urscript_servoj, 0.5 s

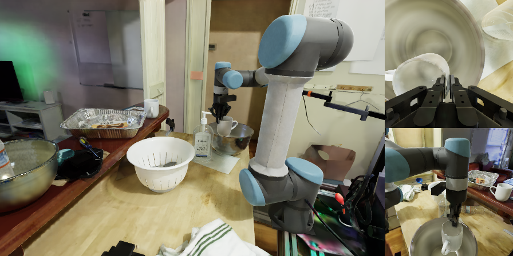R joints -244 -90 110 -114 -93 172, 322 -386 183, -2 -9 -100, 83 55 -7, 7. Camera 247 613 529, 20 -91 -37, -97 -23 4
servoj([-4.2572, -1.5652, 1.9178, -1.9949, -1.6284, 3.0075])
rq_move(235)

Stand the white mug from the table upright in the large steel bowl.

servoj([-4.3426, -1.5446, 2.0001, -2.0227, -1.5703, 3.0389])
rq_move(255)
